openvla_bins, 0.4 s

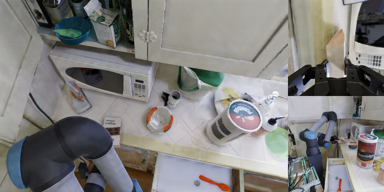R -153 222 843, 18 -64 75, 7 -75 -66, 25. Camera 883, 0 -48 -88

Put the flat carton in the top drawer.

121 94 83 76 118 128 1
